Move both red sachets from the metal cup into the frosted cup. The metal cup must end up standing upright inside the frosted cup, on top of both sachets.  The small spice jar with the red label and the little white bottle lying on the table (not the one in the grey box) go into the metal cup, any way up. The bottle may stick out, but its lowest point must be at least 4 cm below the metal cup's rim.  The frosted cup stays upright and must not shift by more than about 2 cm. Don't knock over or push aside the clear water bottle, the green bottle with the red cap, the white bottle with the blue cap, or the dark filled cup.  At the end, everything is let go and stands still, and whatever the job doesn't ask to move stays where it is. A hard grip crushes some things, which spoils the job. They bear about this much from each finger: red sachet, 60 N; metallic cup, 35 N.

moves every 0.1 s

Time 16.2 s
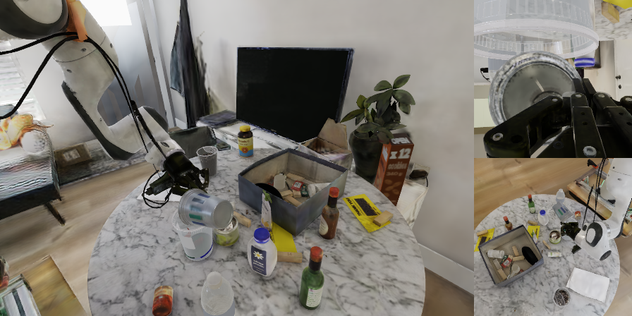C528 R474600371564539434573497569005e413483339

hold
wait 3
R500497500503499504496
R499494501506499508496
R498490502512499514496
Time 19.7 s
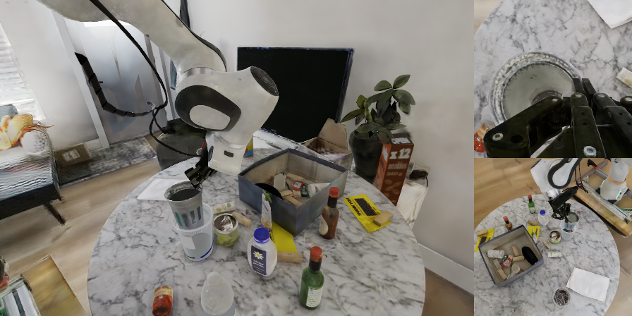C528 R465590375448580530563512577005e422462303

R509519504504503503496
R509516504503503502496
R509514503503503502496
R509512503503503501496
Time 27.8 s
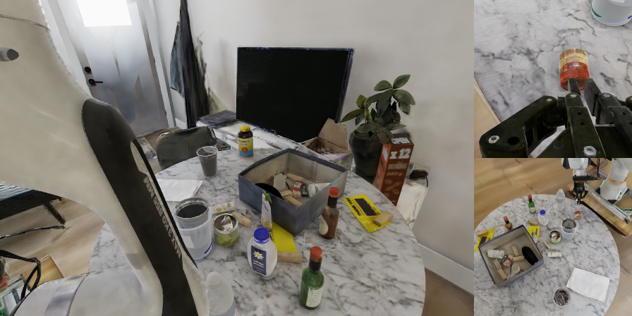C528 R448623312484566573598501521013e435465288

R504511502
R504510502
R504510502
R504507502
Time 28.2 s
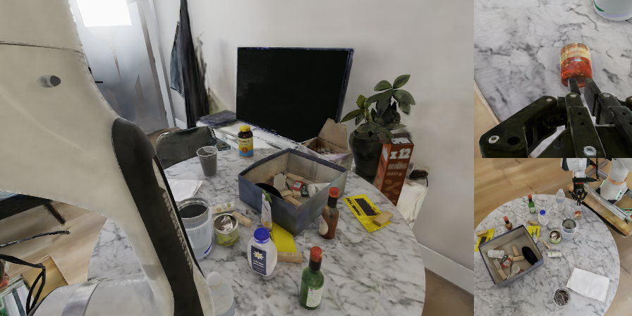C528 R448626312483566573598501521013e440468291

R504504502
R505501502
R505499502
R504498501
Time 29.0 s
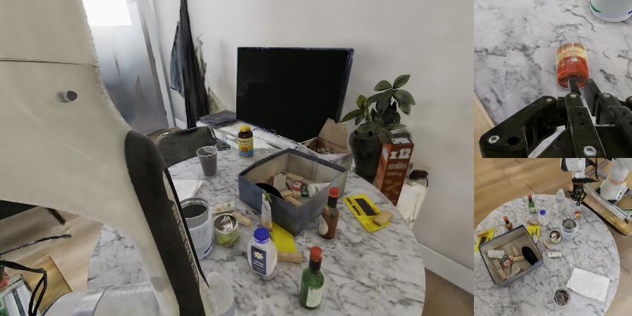C528 R449627312485564575598500520013e442470291

hold
R499506508499500500540
R497512516499500500540
R494518523499499501540
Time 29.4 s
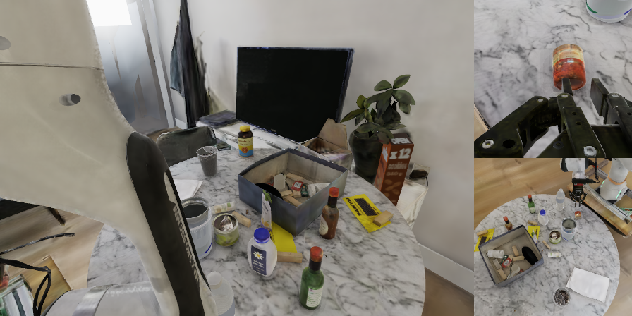C528 R450628314487564576598499518030e443471292

R491522524499498501540
R491522522499497502531
R492519517499497502522
R494516513499498501512
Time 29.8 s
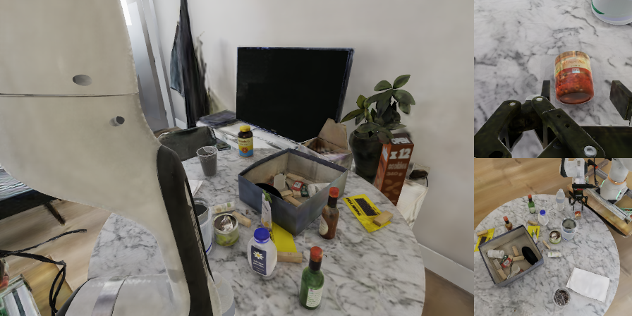C528 R448633320486564576598500519065e447475297

R495513511
R495511510
R495509510
R495509510
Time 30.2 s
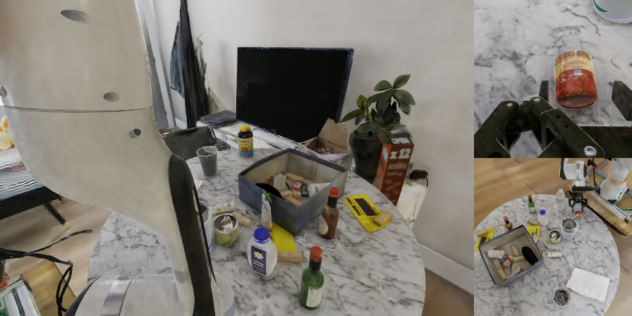C528 R448636323486564576598499518066e449478299

R495508510
R494508510
R495506508
R495505505
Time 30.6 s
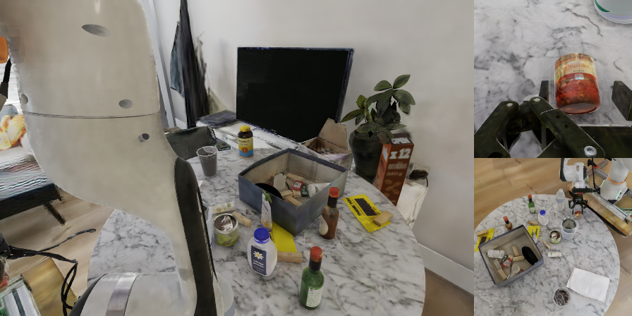C528 R447637325486564576598499519066e450479300

R496503504
R496502503
R496501503
R495501503
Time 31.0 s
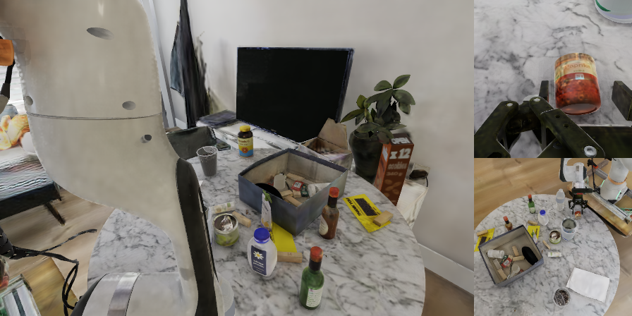C528 R447638325486564575598499519066e450480301

R496501503
R496501502
R497501500
R499501499
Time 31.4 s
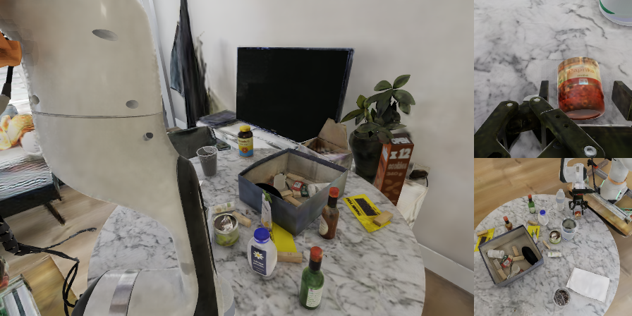C528 R446638326485564575598500520066e450480302

R500500498
R500500498
R500500498
R500500498
R500500498
R500500498
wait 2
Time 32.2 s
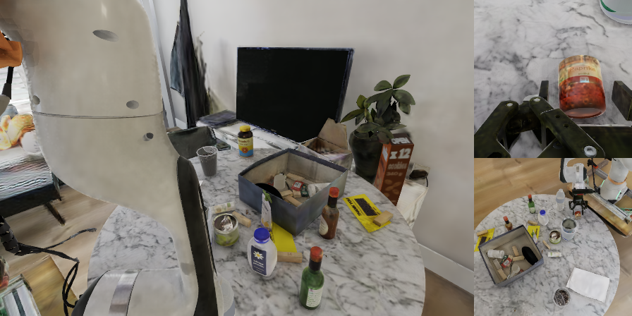C528 R446638326484565575598500520066e450480302

hold
hold
R500499500500500501460
R500499500500500501460
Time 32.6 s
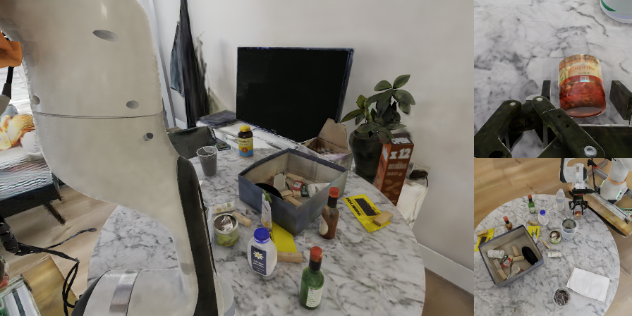C528 R446638326484565575598500520058e450480302

R500499500500500500460
R500499500500500500460
R500499500500500500460
R500499500500500500460
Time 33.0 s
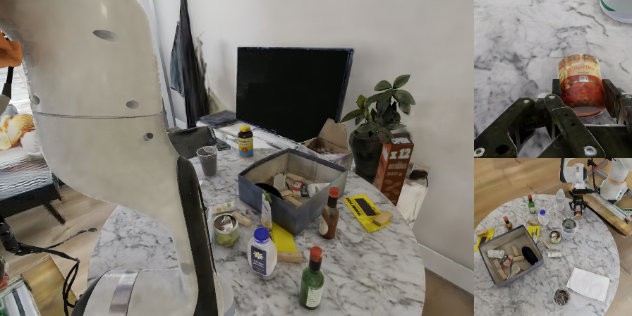C528 R446638326484565575598500520045e450480302

R500499500500500500460
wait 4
R500487500497496498490
R500474499494493496490
R499454500490487493490
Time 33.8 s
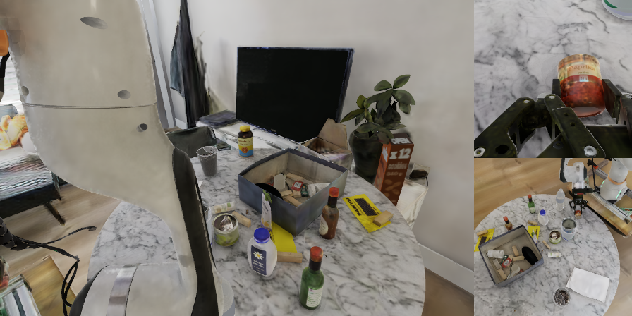C528 R446637324483568571597500524045e446476301

R499435504488483490490
R500423511487481488490
R501417517488480486490
R505419530489480485490
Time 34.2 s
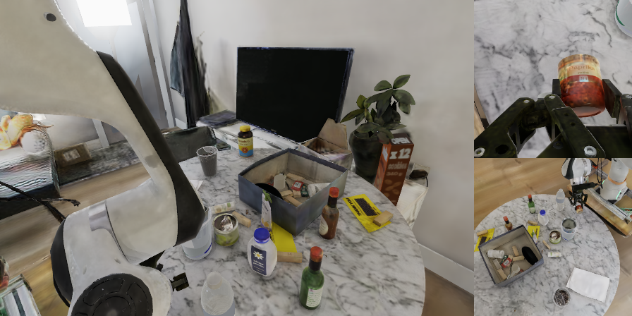C528 R447621324475581554590499543045e422460292

R509422540490480484490
R510428546489480485490
R507437546487480486490
R506445544486480487490
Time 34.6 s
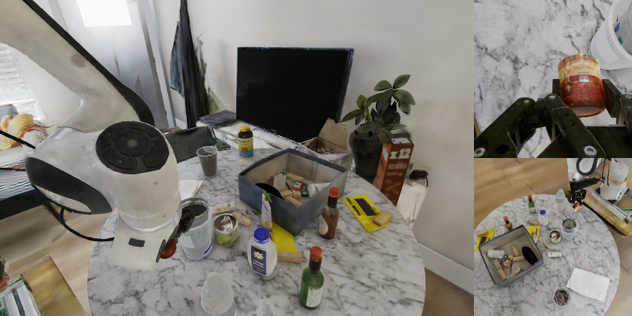C528 R453600337480590538578492562045e396455278

R508451543485480488490
R510456545485480490490
R510460546484479492490
R510471545483480494490
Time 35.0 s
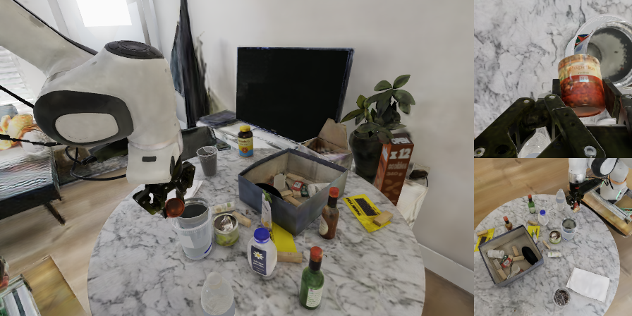C528 R457585350490597521564490576045e387455276

R510481541484481496490
R509492533485485498490
R508507526487488501490
R507517520489490502490
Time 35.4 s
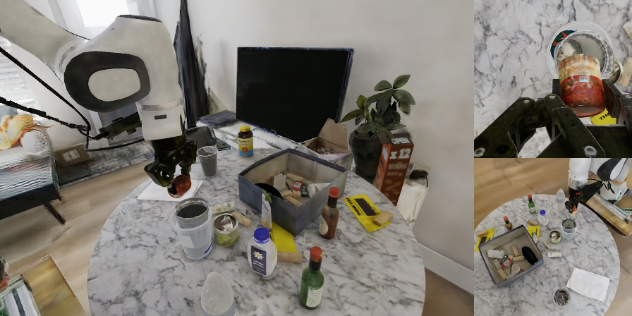C528 R460580361497599510552493585045e390455281

R506522516490492503490
R505521513491493503490
R504519512492494503490
R503516511493495502490
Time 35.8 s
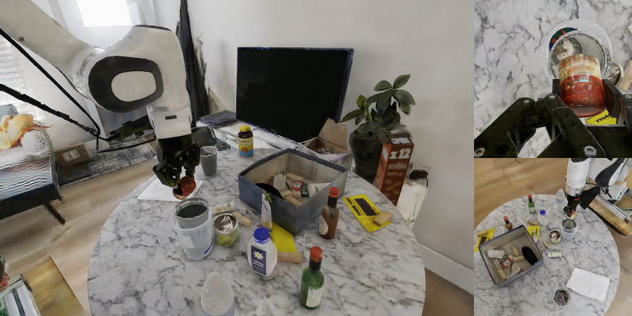C528 R461584364497600504548498588045e396455287

R503515511494495502490
R503514510495495502490
R503514510495495502490
R503514509495496502490
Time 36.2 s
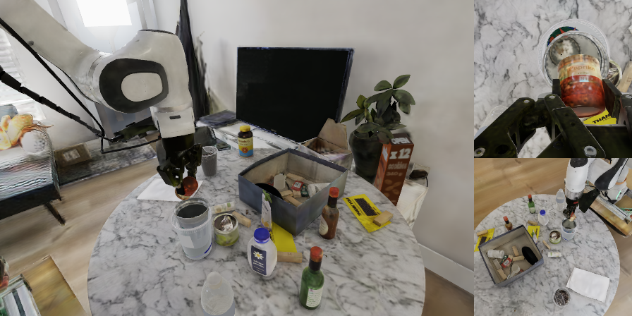C528 R462586366498600501545500589045e399455289

R502512507496497502490
R501511505496497502490
R501510503497498502490
R500509503497498502490
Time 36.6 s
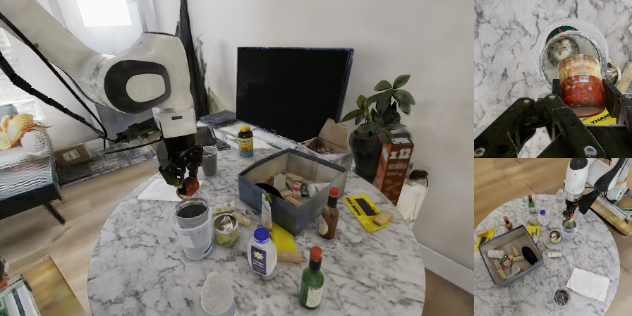C528 R462586367498600501544500590045e400455291

R500508502497498503490
R500508502497498502490
R500506501498498502490
R499503500
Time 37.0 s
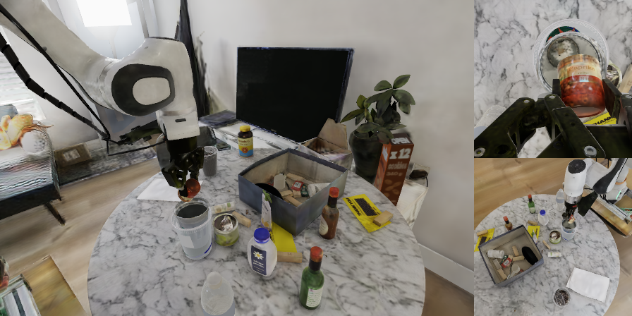C528 R463589368497600499543502590045e403456293

hold
R499497498
R499497497
R499497497
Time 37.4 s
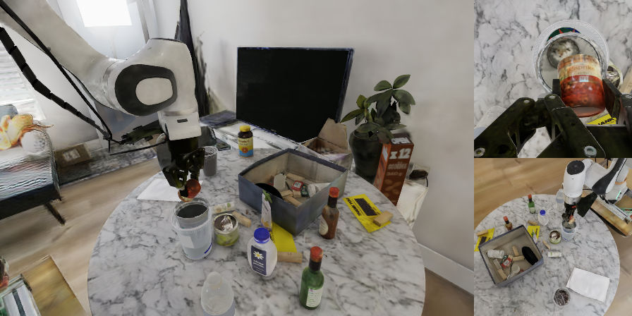C528 R463589368496600498543503590045e403456293

R499498497
R499498498
R499498498
R499498498
R499498498
R499498498
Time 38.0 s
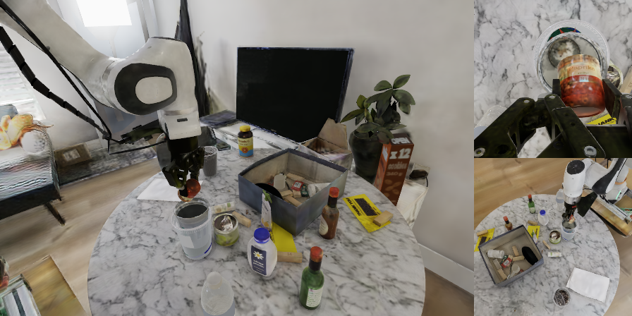C528 R463589368496600498543503590045e403456293

R499499498
R499500498
R499501498
R499502498
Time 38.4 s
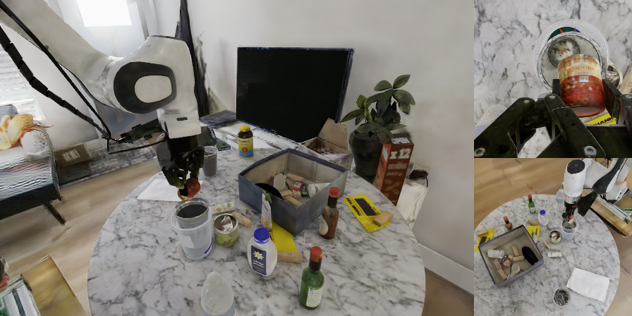C528 R463588368497600498542503591045e403456293

R499502498
hold
hold
hold
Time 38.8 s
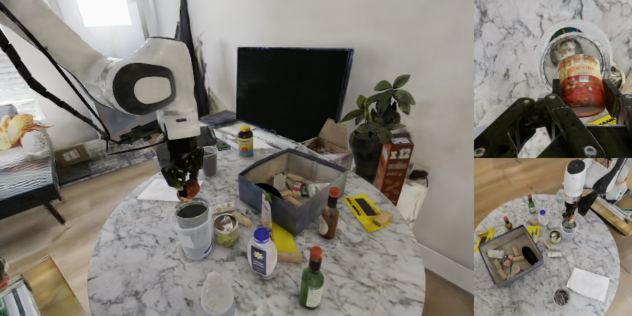C528 R462589367496600498542504591045e403456293

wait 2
R499511502500501499490
R497522502500501497490
R497534502500501497490
R497541504499501497490
R497542505499502498490
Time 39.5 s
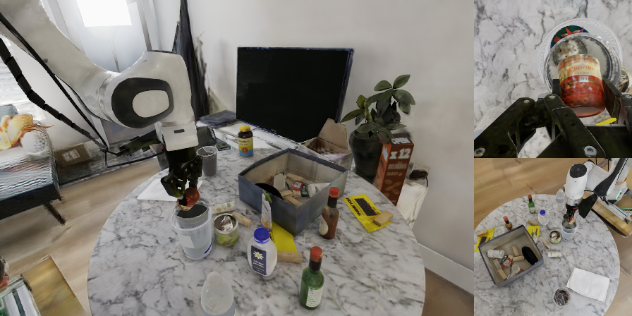C528 R462595366499600497541503591045e405456294

R498534508
R499529509
R500524509
R500521508
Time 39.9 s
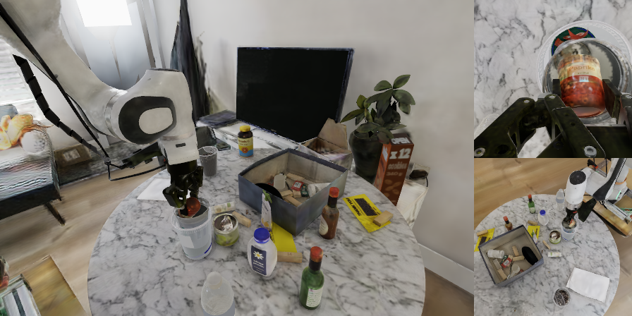C528 R461602366499600497541503591045e410458298

R501520508
R501518507
R501518507
R501517506
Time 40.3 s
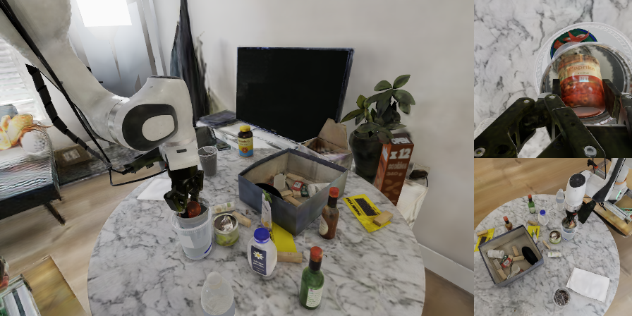C528 R461606366499600497541503591045e412459300

R501517506
R502515506
R502512506
R502510505
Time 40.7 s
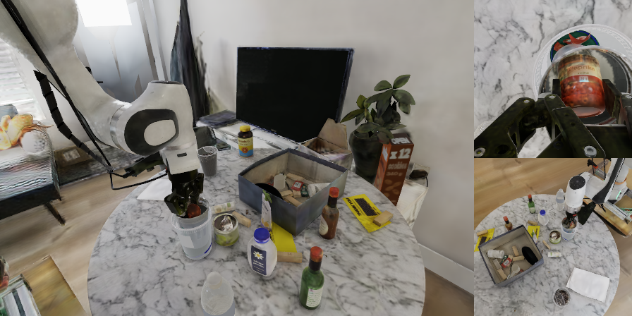C528 R460608366499600497541503591045e414460301

R503508505
R503507505
R502506505
R501505505
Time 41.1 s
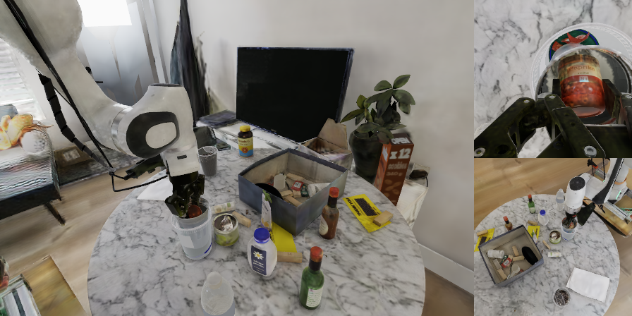C528 R461610366500600497543503590045e415460302

R501503504
R501501504
R501499503
R500498502
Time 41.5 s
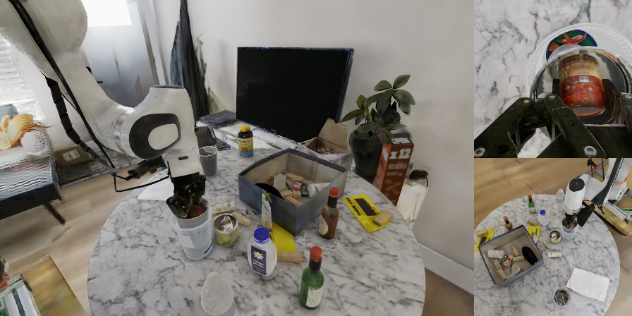C528 R461610367500600497543503590045e416461303

hold
hold
hold
hold
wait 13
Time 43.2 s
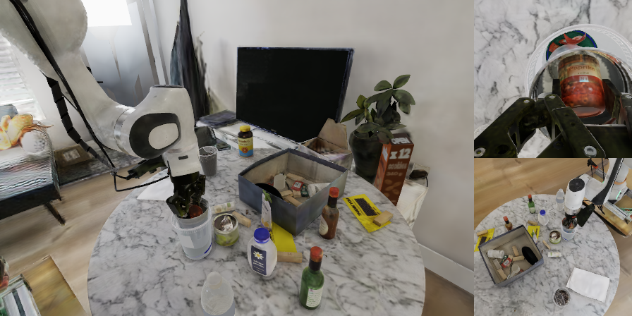C528 R461610367500600497543503590045e416460303

R500486500500500499514
R500472501500500499506
R502457511499496500506
R503447522499493500500
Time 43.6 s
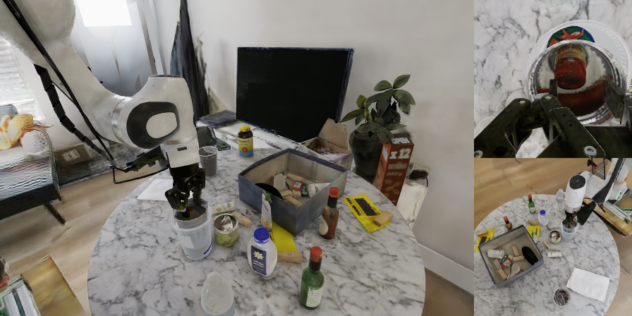C528 R462603368501600495543504590050e412459301

R504460536498488501500
R505477545497485502500
R506496549496483503500
R510513551495481503500
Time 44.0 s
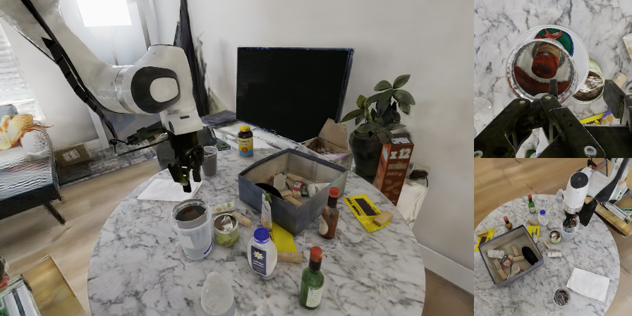C528 R463592378502600493531506595050e410459301

R513526552494480504500
R513531550494481504500
R513538549494482504500
R513541548494481504500
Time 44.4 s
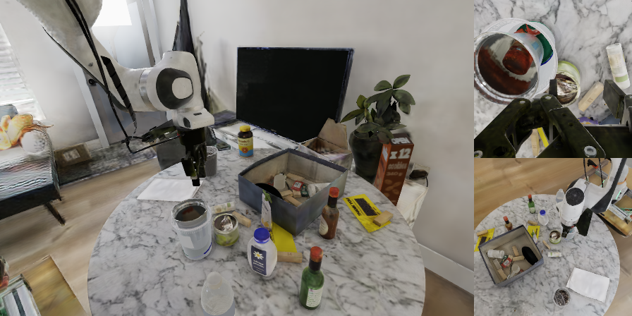C528 R466597390503599487515512598050e419464311

R512542546494481504500
R511544545494481504500
R511546544494482504500
R510545541495483503500
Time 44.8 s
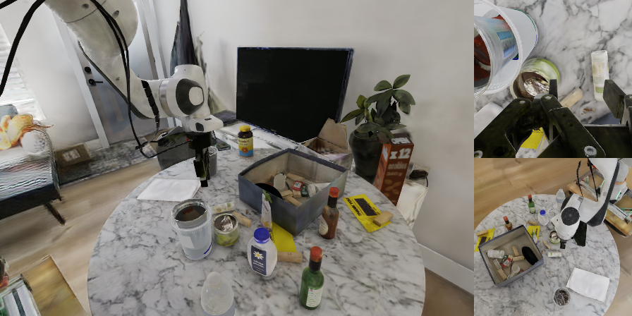C528 R468606401504598482498518598050e427473321

R509539533496486503500
R508537526497489503500
R508534520498491503500
R507531516498492502500
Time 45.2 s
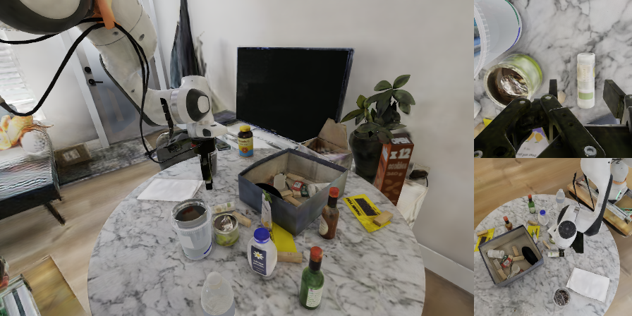C528 R469614407504598479489521597050e432481328

R506529513498492502500
R505526511499493502500
R504524510499494502500
R504522509499495501500
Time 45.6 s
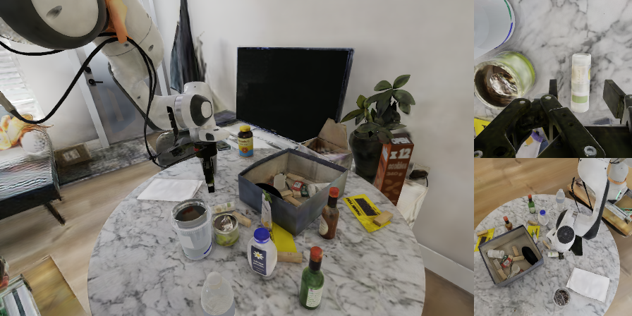C528 R470618409505598478486522596050e433485331

R504522508499495501500
R504522508499495501500
R504521507499495502500
R503518507499495502500
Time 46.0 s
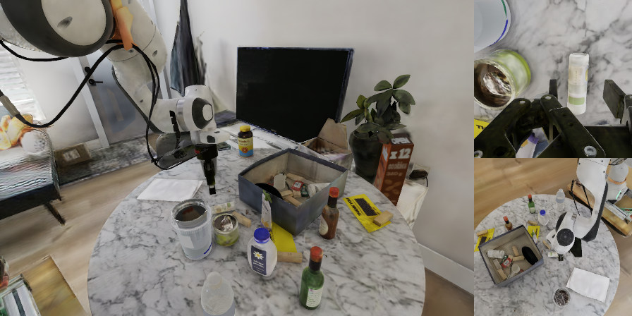C528 R470621410505597478484523596050e434487332

R503516506499496501500
R503514505500496501500
R502513504500497501500
R502512503500497501500
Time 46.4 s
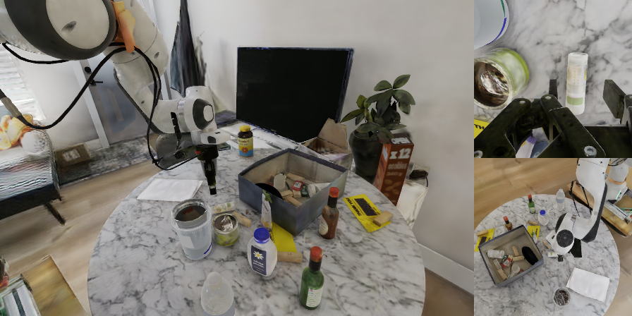C528 R471621410505597478483523596050e435488333

R502512503500497501500
R502511504
R501509504
R501506503
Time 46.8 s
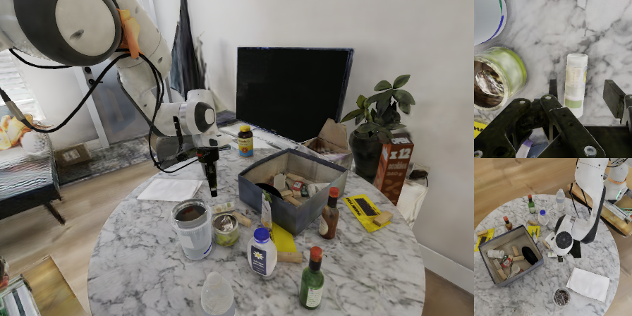C528 R471624410505597477481524595050e435490334

R501502503
hold
R500498501
hold
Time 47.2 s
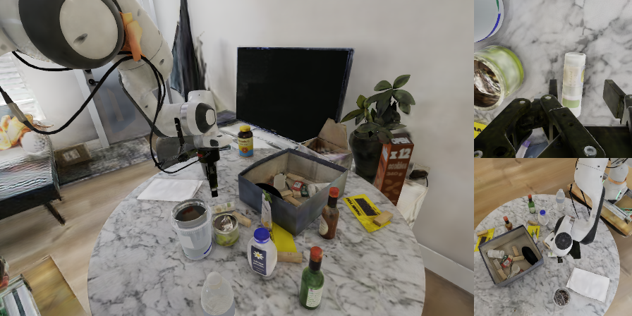C528 R471625411505597477480523595050e436491334

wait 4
R499499498
R499499498
R499499498
R499499498
R499499497
R499499498
R499499498
R500498498
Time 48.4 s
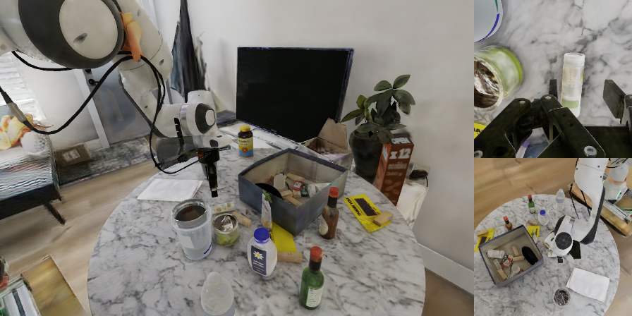C528 R471625411505597478480523595050e436490334

R500498499
hold
hold
hold
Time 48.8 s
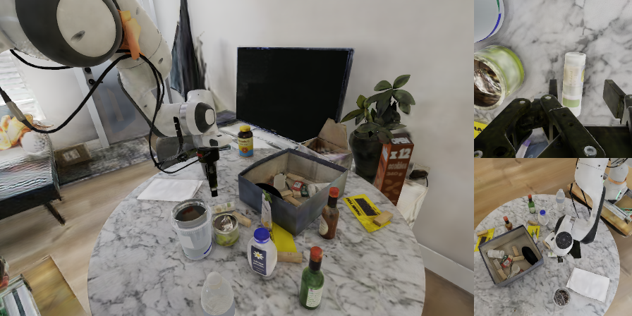C528 R471624411505597478480523595050e435490334

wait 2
R499511498
R499521497500502500500
R499529495
R500534496
R500534498
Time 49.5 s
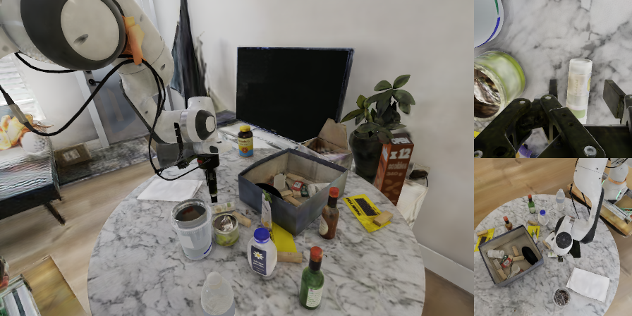C528 R471630408504597478480523595050e436491335

R500528500
R501523502
R501519503
R502517503
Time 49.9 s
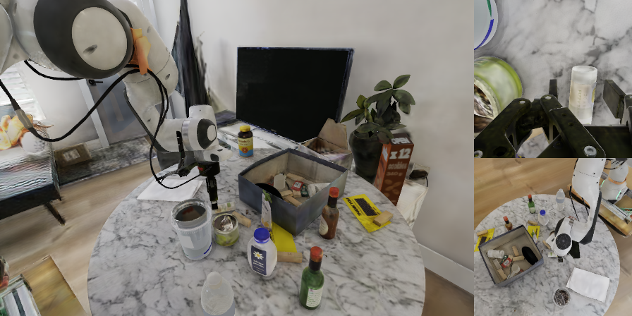C528 R471635407504597478480523595050e438494336

R502517503
R502517503
R502517503
R501517503
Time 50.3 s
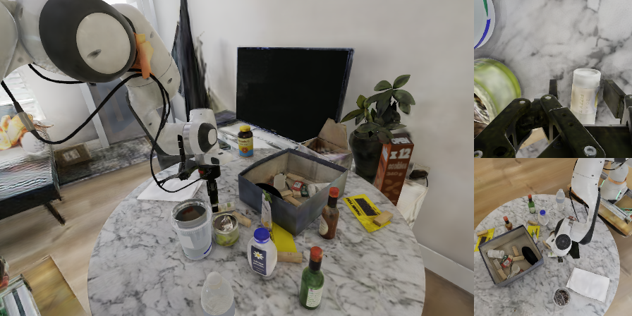C528 R471638406504597478480523595050e438496336

R501514504
R501511505
R501509506
R502507506
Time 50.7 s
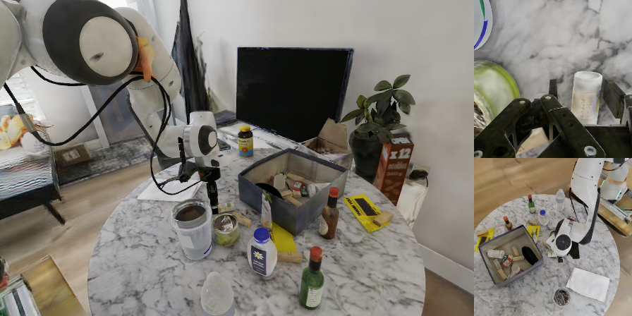C528 R471640406504597478481523595050e439497337

R502507506
R503505505
R503504504
R502502503
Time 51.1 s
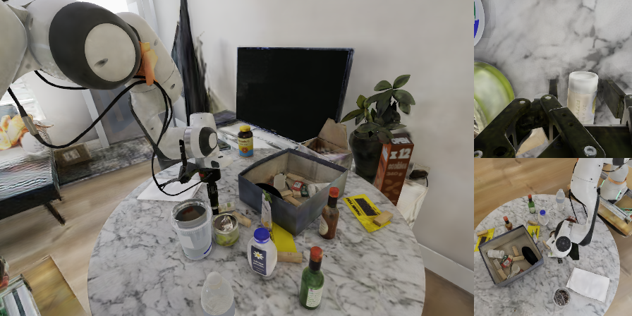C528 R471641407505597478482523596050e439498338

hold
hold
R500498499
R499498498
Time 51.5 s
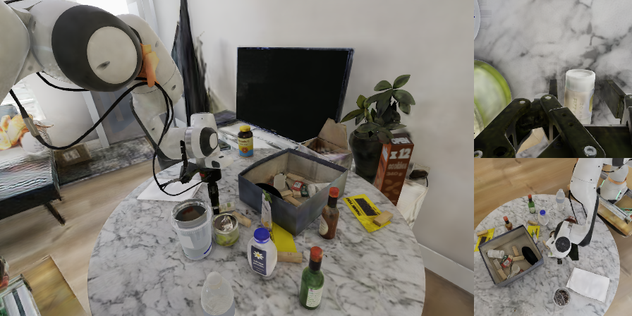C528 R471642408505597478482522596050e439499338

R499498498
R499498498
R499498498
R499498498
R499498498
R499498497
R499498497
R499498497
R499498498
R499498498
R499498499
R500498499
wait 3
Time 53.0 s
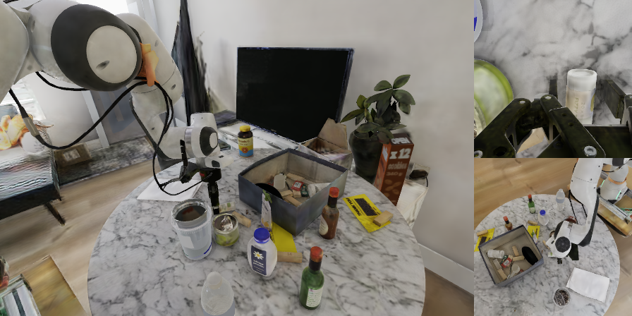C528 R471641408505597478482523596050e439499338

hold
hold
hold
R499500499500500501460
R499500499500500501460
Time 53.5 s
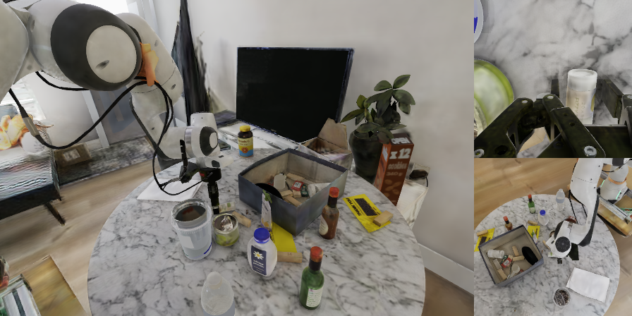C528 R471641407505597477482523596042e439498338

R499500499500500501460
R499500500500500501464
R499500500500500501472
R499500500500500501472
